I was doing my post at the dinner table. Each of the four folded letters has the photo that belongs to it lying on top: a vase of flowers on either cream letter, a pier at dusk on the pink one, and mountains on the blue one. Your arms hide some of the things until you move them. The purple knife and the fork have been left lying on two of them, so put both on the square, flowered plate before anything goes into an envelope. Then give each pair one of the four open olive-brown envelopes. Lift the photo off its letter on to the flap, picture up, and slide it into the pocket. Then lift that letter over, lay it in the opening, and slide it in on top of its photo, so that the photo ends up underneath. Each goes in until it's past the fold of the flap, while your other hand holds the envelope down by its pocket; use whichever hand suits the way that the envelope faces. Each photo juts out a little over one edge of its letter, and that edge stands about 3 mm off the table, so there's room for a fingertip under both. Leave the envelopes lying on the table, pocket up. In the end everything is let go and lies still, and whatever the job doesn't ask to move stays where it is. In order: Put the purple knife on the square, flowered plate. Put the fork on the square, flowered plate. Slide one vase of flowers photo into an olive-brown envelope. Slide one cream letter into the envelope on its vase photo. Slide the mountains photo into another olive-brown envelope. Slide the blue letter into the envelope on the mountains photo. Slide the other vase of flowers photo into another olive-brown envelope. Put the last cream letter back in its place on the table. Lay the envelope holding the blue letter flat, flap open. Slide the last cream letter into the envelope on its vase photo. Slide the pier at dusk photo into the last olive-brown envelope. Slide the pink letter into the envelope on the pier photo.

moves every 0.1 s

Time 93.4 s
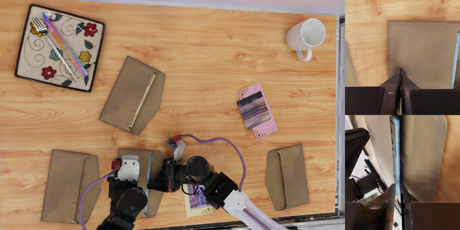C600 R519709188416555496555583497009 L500707201505580560600499492000

R516458495498499499500 L499512490496500500500
R517449496 L499505496498500500500
R516451497 L499498502501500501500
R516462499 L502479507508500496500
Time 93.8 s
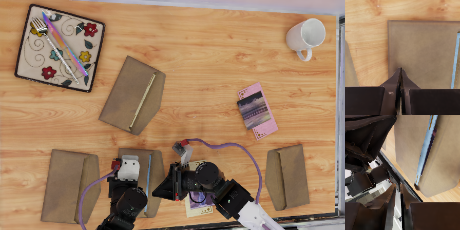C600 R522695186416554496554584497009 L500707201505580560600499492000

R515467502499499498500 L505460512515500492500
R510474503 L507450511517502490500
R505478504 L507449508517504490500
R503485504 L484468500507506496500
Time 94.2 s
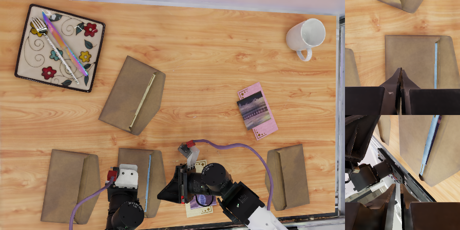C600 R524690186417556495556582496009 L502694203514569571599491490000

R502491503 L460484494498509501500
R501491504 L434490493493508505500
R500491503502499502500 L423490491492509506500
R523495497503496504500 L423486492493511506500
